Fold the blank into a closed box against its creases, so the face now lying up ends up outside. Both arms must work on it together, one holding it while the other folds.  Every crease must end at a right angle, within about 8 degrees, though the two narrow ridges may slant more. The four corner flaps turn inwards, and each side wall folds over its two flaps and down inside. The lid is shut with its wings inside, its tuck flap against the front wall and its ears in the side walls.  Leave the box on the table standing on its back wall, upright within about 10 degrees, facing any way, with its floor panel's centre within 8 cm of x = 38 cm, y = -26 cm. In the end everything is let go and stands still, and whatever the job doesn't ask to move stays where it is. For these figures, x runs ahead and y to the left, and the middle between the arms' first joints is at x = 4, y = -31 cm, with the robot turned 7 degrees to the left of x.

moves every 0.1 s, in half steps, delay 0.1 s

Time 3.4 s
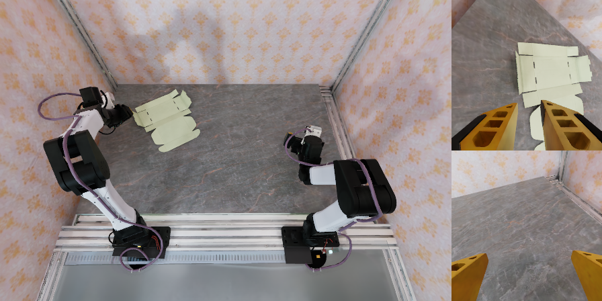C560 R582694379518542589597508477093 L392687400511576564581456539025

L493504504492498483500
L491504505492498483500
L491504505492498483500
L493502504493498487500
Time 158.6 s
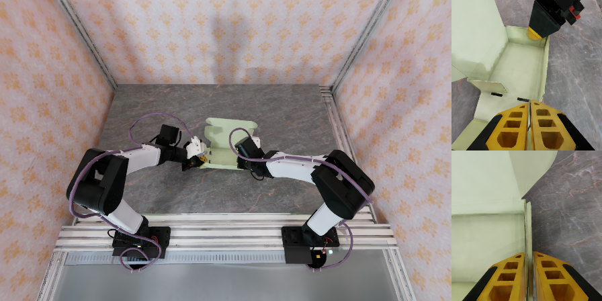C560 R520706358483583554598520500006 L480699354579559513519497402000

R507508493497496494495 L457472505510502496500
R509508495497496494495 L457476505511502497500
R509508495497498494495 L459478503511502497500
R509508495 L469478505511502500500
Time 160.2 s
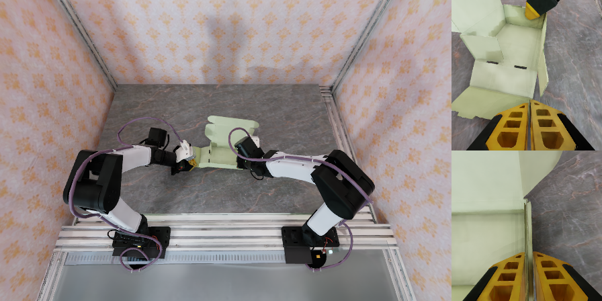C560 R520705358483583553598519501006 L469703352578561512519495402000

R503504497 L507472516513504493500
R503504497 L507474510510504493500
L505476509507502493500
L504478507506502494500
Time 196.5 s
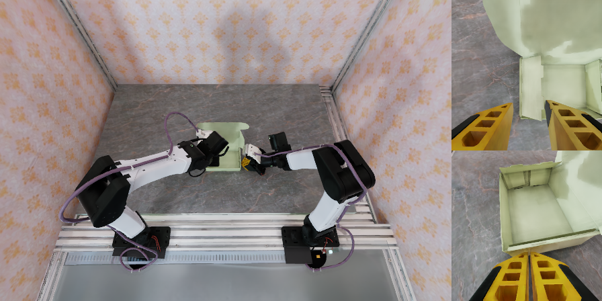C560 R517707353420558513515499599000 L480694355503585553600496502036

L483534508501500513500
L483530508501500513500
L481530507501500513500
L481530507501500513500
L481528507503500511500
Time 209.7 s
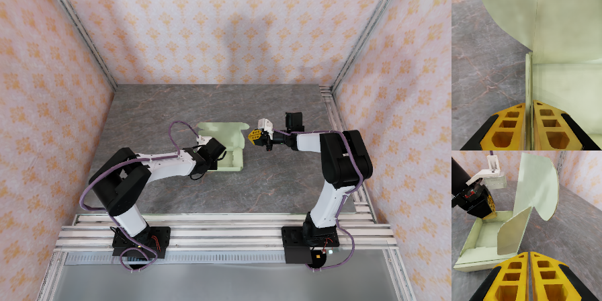C560 R523689376406530518515489598000 L477708358499584554600500502005

R463510455476486509500
R464506457477486508500
R467508457477488508500
R468510456479488507500
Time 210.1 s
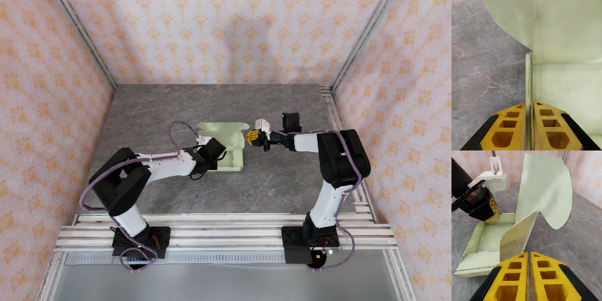C560 R520689375406529516513490599000 L477708358499584554600500502005

R470510457479488507500
R471514458477490505500
R475516457477490505500
R478518457477490505500
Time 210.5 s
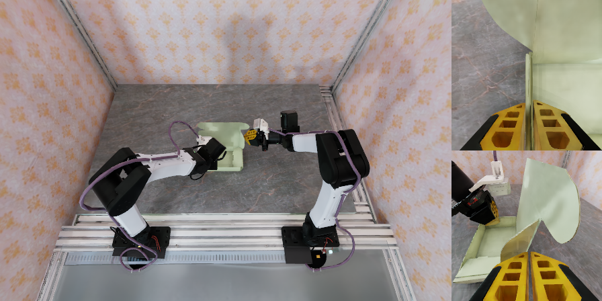C560 R518688375405528515513490599000 L477708358499584554600500502005

R481520457477490502500
R483522456477490502500
R483524456474490502500
R483522456477490502500
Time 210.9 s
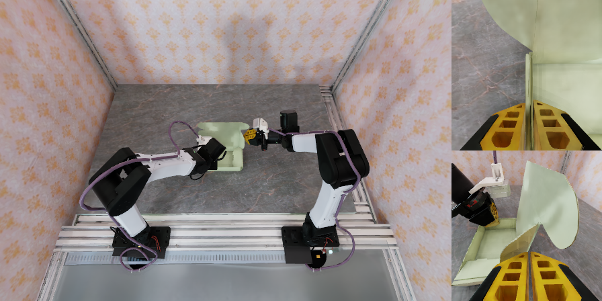C560 R518687375405528515513490599000 L477708358499584554600500502005

R485520459477492502500
R492516469480492502500
R496508479486494503500
R499502487491496503500
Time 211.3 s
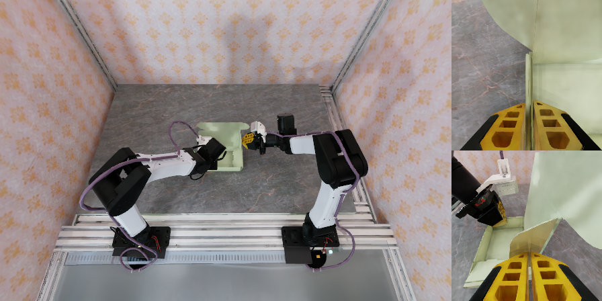C560 R516690371405528511510497599000 L477708358499584554600500502005

R499498493
R500496497
hold
hold
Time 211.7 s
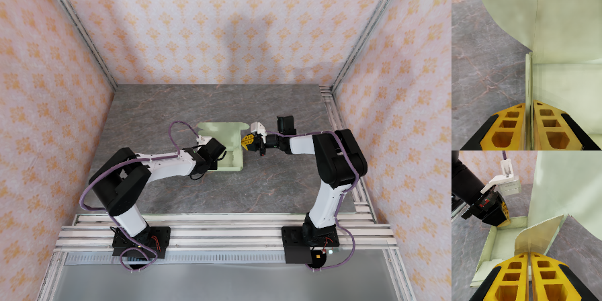C560 R516690369404528508509500600000 L477708358499584554600500502005

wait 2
R497498503
R494498503
R494498503
R496498501
R498498504 L501500501500500500516
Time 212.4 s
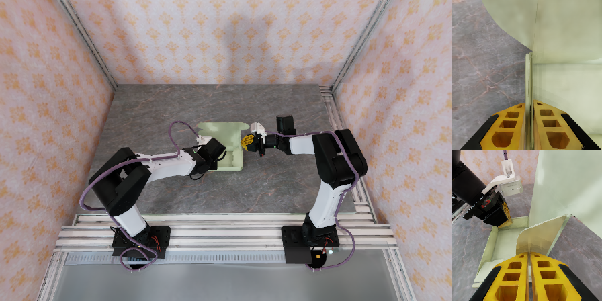C560 R515690369404528508508501600000 L477708358499584554600500502005

R498498504 L501500501500500500516
R498498504 L501500501500500500512
R498498504 L504498504
R498498504 L504498504
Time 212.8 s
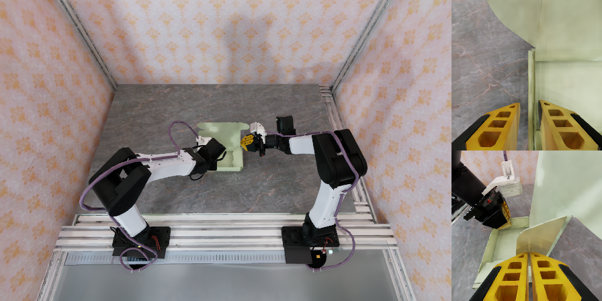C560 R515690369404528508508502600000 L477708357498585553600501502020

R500498506 L504498504
R528498498504506496500 L504498504
R555496491502510493500 L504498504
R558496483500520489514 L504478504
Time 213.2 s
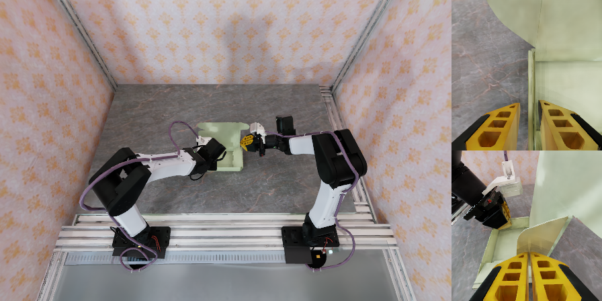C560 R516691368404528508509502600000 L477708357498585553600501502020

R556484483500528486506 L504456504
R533482482500534483500 L503436503
R520484489499542482500 L506416506
R513488496498548483507 L506426506504500496500
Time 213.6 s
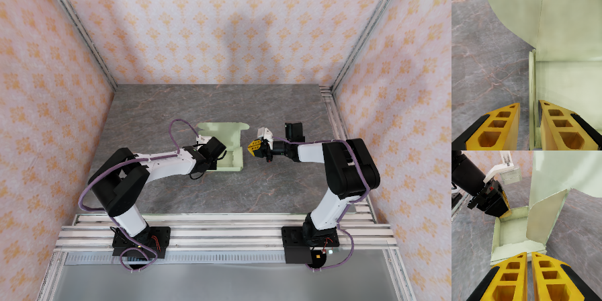C560 R523692363408534518521504598003 L476706357497585552600502502020

R510486502499552482507 L503450503
R511482509500556483507 L489468497507514496500
R515478513503558483500 L477472494513528496500
R518480513502560484505 L475468494519542493495
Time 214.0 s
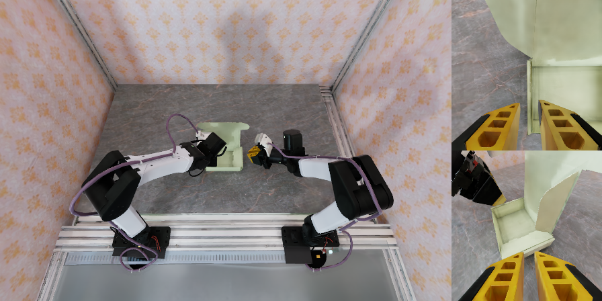C560 R523693358417544534540506591010 L476700357499585553600501499020

R521482513500560483500 L479464504524548491495
R524484513500562483506 L488462511527552488494
R527486510499564482500 L494462511530556488500
R524498513492564483506 L497458511531558486495
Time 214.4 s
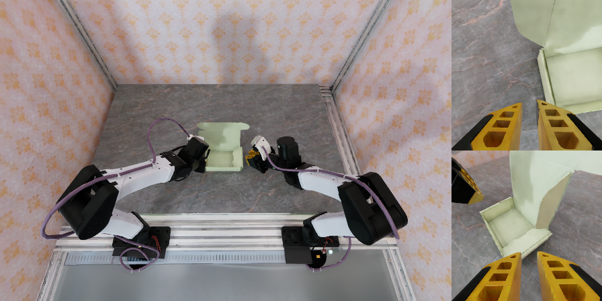C560 R522691355430550550559503580017 L469700354511582556598500481013

R519506517486566486500 L500456511533560488500
R518512524485568487506 L507458513531560484500
R512502530486568488500 L514462514530562482500
R508494537487568490506 L518466513529562478500
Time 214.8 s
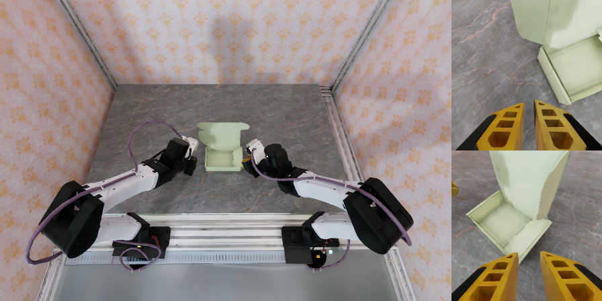C560 R520694353448561560578504562024 L463699355529576558590498457009

R508494537489568491500 L522466512529564478500
R509500533487568490506 L524464510530564477500
R509502527486566488500 L524462508532566475500
R509502524488566487506 L521468505530566477500
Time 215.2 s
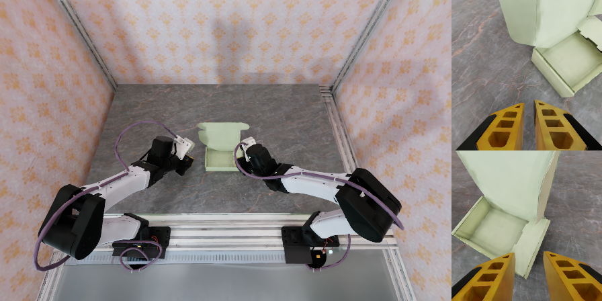C560 R516695355464567565590506543030 L462698357546570554579494440009

R512500521488564487500 L520476500527566477500
R515502519489562486506 L520478498527564477500
R520502515489558486500 L520472498526560478500
R522500512492550486500 L520464500527554479500
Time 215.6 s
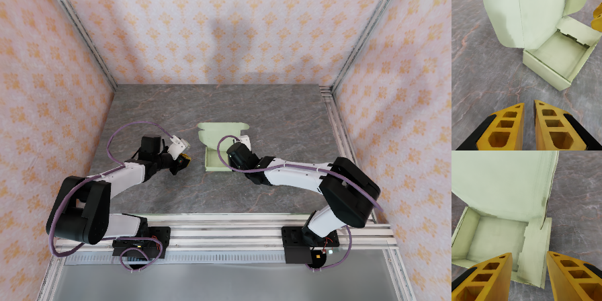C560 R512696356482574565598506519037 L461700357564563544562491422009

R530496508497536486500 L517458506530554479500
R532492508502524487500 L511464503527556477500
R532490508505516487500 L506474497525558476491
R524488510505512487500 L504478490522560476491
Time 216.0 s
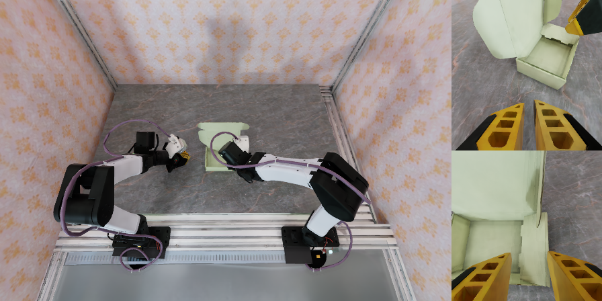C560 R512698356492577563600505506038 L462698359576555534544494410004

R522486512506510489500 L510476485517548481500
R520484512506510489500 L512474480513534482500
R517486512507508490500 L512476478507522485500
R511490509504506493500 L510478485503514486500
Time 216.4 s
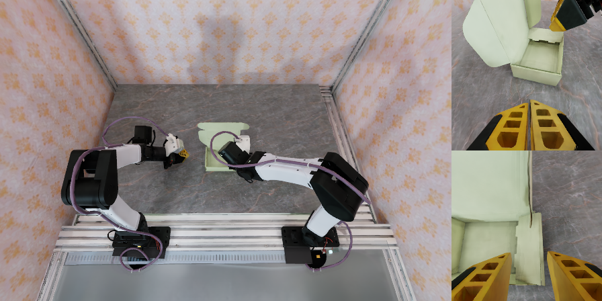C560 R514697357497577564600502502038 L462698359585549522525500403000

R508496506503502494500 L507480493502508487500
R504500502 L506480497503506489500
L504484499502504490500
L504488499502504493500
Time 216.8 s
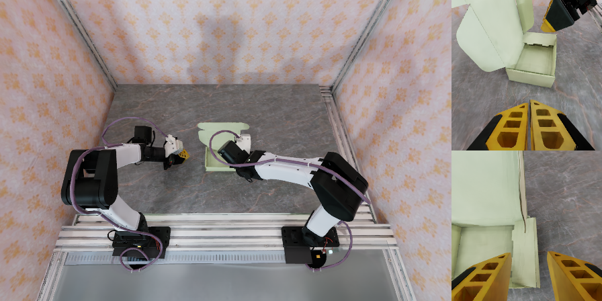C560 R515696357500576565600500500038 L463696358587546520523500403000

L503494500
L501498499
hold
hold
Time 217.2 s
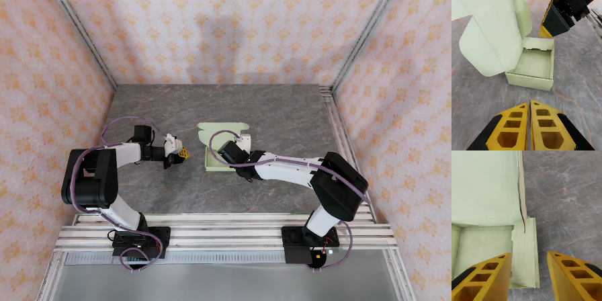C560 R515696357500576565600500500038 L463695358588543519521500402000

hold
R500516503499500501492
R503528506497500500492
R503536506496500501495
R500528506
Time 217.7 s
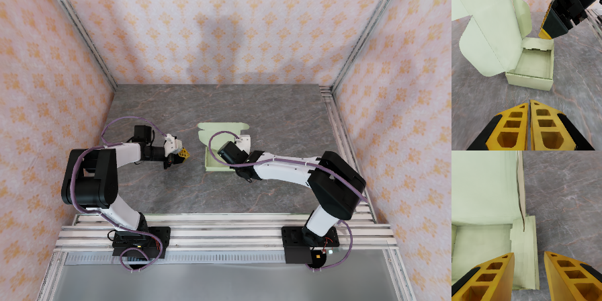C560 R516698357501577564600498500031 L463695358588543519521500402000

R500524506
R497526503500498506500
R499530501
R497530500
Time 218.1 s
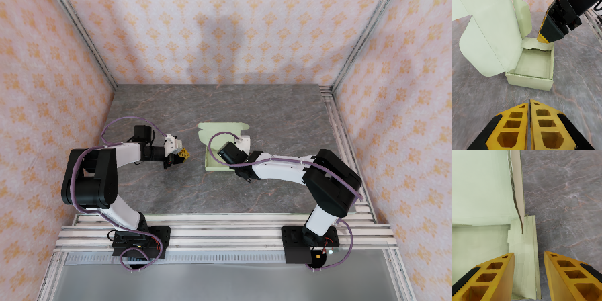C560 R516701358502577564600498499031 L463695358588543519521500402000

R497528500
R497526500
R499522499
R500518500498498504487
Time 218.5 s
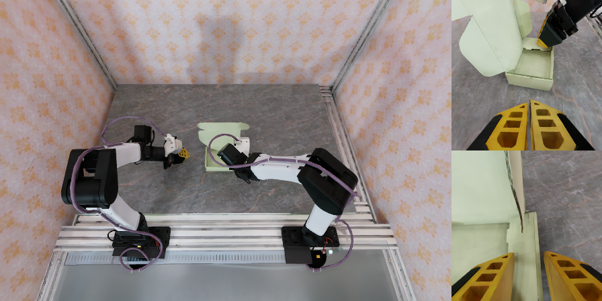C560 R516704358502577564600498499031 L463695358588543519521500402000

R501514499498498504487
R501512499498498504484
R501512499498498504490
R500512497498496504495
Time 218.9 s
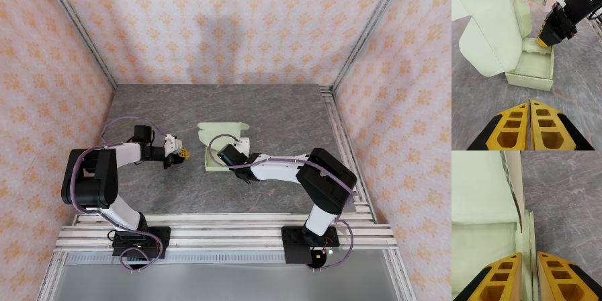C560 R516704359502576565600499499012 L463695358588543519521500402000

R500510497
R496504498
R494500500
R494498500500500503490
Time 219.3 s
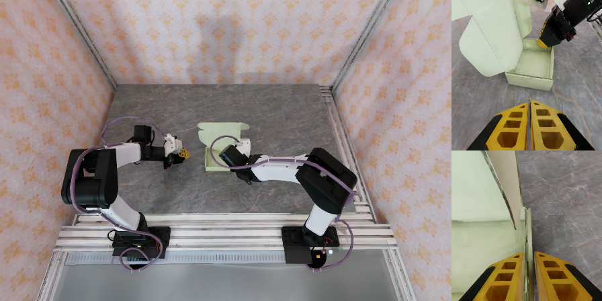C560 R516706358500577564600500500009 L463695358588543519521500402000

R499498499500500500490
R499498499500500500495
R500498500500500500495
R500498500500500500495
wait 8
L504496530502504493500
L504494560500510486500
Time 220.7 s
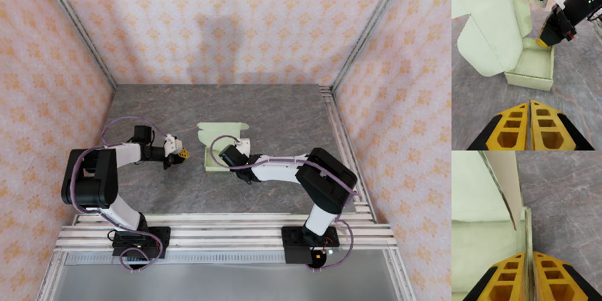C560 R516706358499577564600500501006 L463696358588544519521499402000

L506492561502510484500
L507482568506514480500
L511476564506516475500
L512480555503514477500
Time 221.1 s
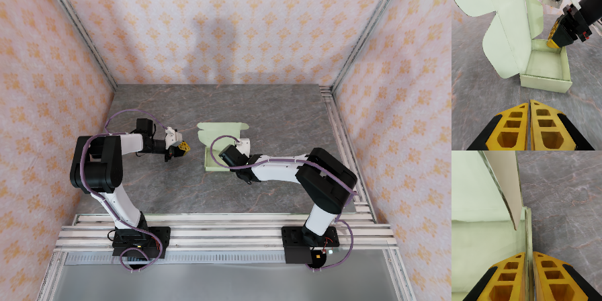C560 R516706358499577564600500501006 L463696370591539515517499401000

L513482557503514477500
L516482560502516476500
L513484551502514479500
L517492553500510483500
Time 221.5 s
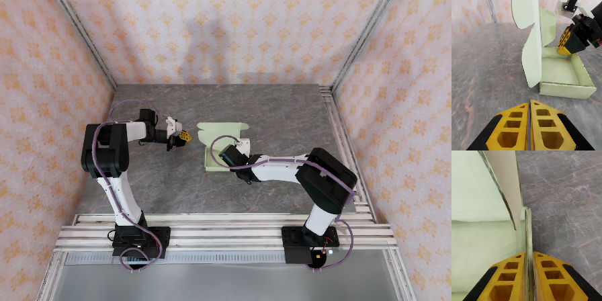C560 R516706358499577564600500501006 L464695380594533512513501401000

L523496553496508487500
L522498549497506489500
L516496529496504490500
L517494503493504490500
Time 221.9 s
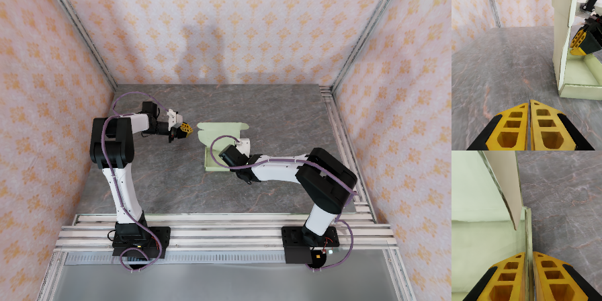C560 R516706358499577564600500501006 L464696389595530512512502401000

L531492501495506491500
L547494500497506491500
L559494498497506491500
L562494498499504493500
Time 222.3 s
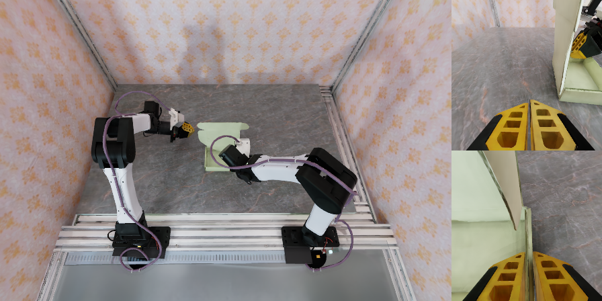C560 R516706358499577564600500501006 L468696388595530510511499401000

L544490502502502493500
L525482509506502494500
L511478495507500496500
L509476475507502496500
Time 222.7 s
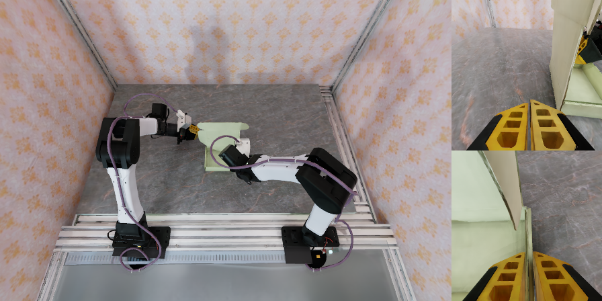C560 R516706358499577564600500501006 L474698387596528508510496401000

L506474463506502497500
L508464468511502497500
L508462470513502496500
L508466465511502497500
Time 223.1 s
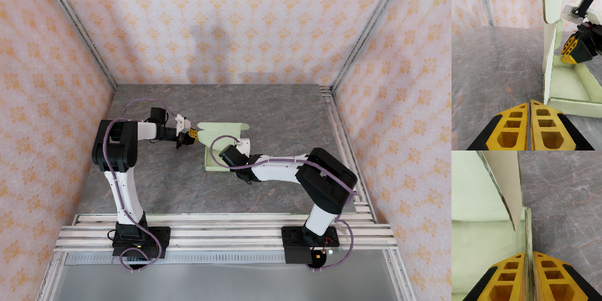C560 R516706358499577564600500501006 L473697381596528508510494401000

L512470466510502499500
L518470466511502497500
L515470472511502497500
L515472475511502497500
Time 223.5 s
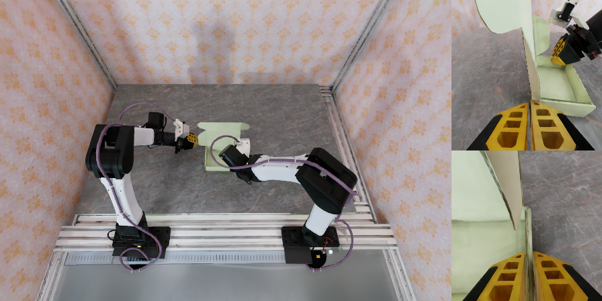C560 R516706358500577564600500501006 L473696373596528509511494401000

L510474487510502499500
L516476493510502499500
L521478496510502499500
L523480495510502499500
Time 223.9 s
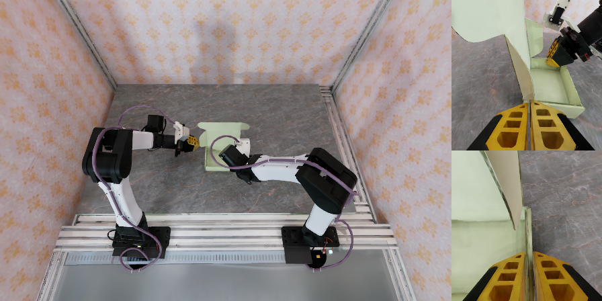C560 R516706358500577564600500501006 L474695371596528509511495401000

L523480498510502499500
L523478500510502499500
L521478502510502499500
L523478503510502499500
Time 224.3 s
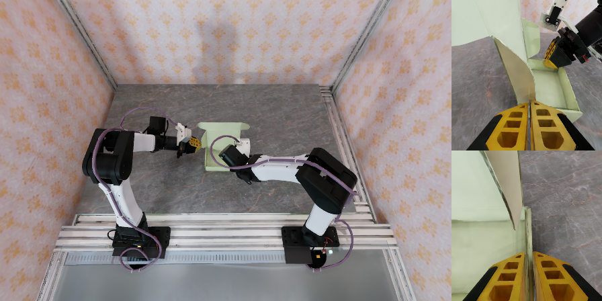C560 R516706358500577564600500501006 L476695369596528508510494401000

L521478505510502499500
L517478506510502499500
L514478506510500499500
L510480504510500499500
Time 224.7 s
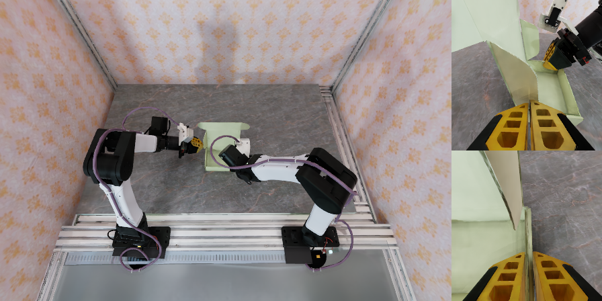C560 R516706358500577564600500501006 L478695369596528508510494401000

L510480504510502499500
L510480504510502499500
L511480506510502499500
L508480506510502499500
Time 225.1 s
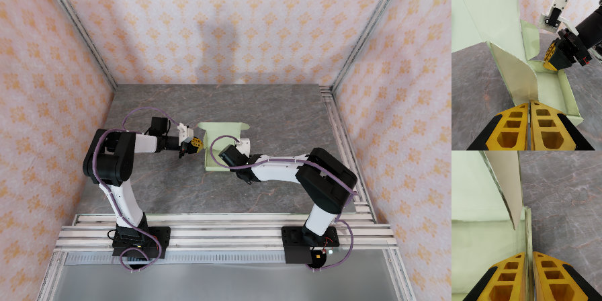C560 R516706358500577564600500501006 L478694369596528509510495401000

L506486506507502499500
L501492504
L501496504
L501496504
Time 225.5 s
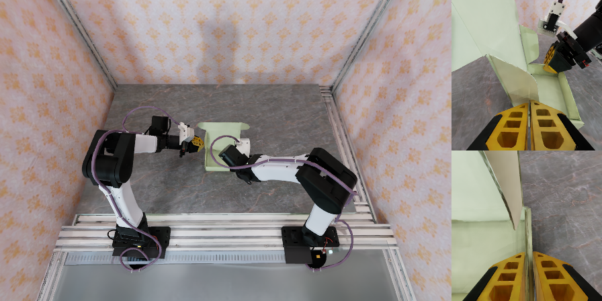C560 R516706358500577564600500501006 L479692369596527509510497401000

L501496504
L501496504
L500496503
hold
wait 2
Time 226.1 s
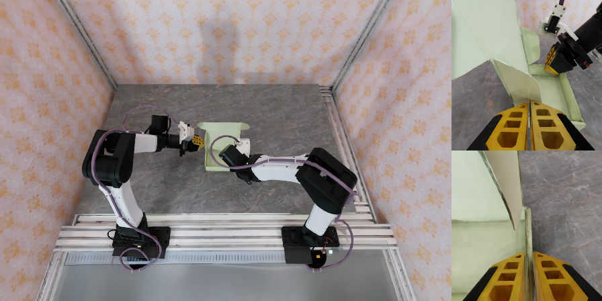C560 R516706358500577564600500501006 L479692370596527509510498400000

hold
L501502499
L504502499
L507502499
L507502499
L506502500
hold
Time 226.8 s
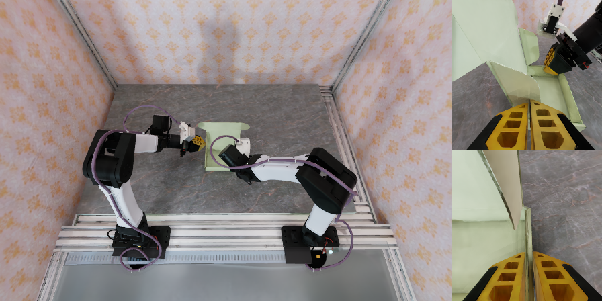C560 R516706358500577564600500501006 L480692369596527508509499400000

hold
hold
hold
hold
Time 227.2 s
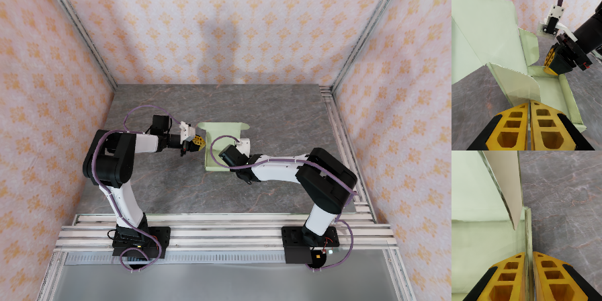C560 R516706358500577564600500501006 L480691370596526508509499400000

L500504500
L499506499
L499506499
L499506499
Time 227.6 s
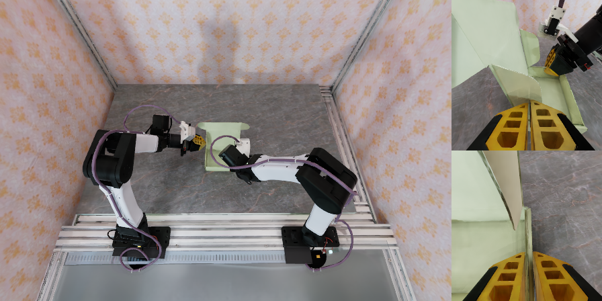C560 R516706358500577564600500501006 L480691370596526509509499400000

L497506497
L497506497
L499506496
L499504496
L499504496
L499504499
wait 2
R500500500500500500517
R500500500500500500517
R500500500500500500514
hold
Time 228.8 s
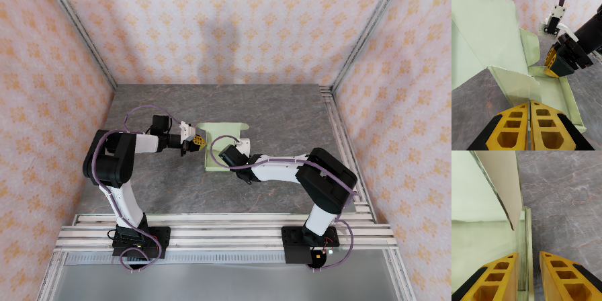C560 R516706358500577564600500501021 L480692370596527509509499400000

hold
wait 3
R500480497
R499458493
R499438487
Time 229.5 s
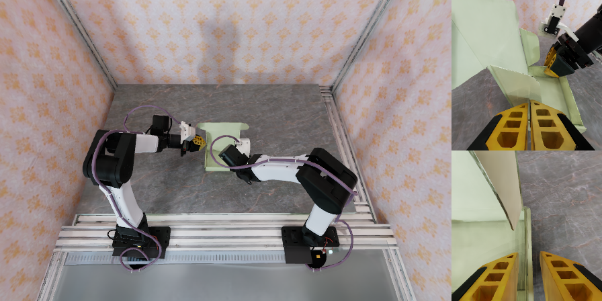C560 R516705358500577564600500501022 L480692370596527509509499400000

R502428484
R505456482
R509486483
R520504483500488494500
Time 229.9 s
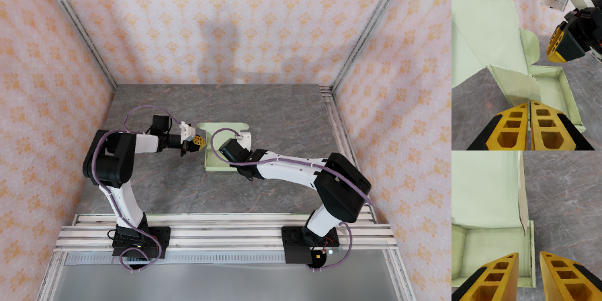C560 R515694358497576565600502502022 L480692370596527509509498400000

R529504484506474497500
R536500482510462499493 L487492501501504501500
R530494491514454503493 L473482504501510501500
R518488499517448506492 L463470508501516501500
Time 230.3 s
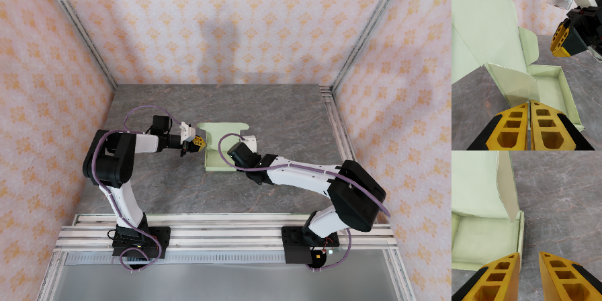C560 R521694354492576565599500512018 L480692369596528507508498400000

R510488499520444506500 L456464506501520499500
R504488496520440506495 L469478488496516496500
R500488494521440508500 L485492470492512494500
R493490496520438512500 L494500494490510490500
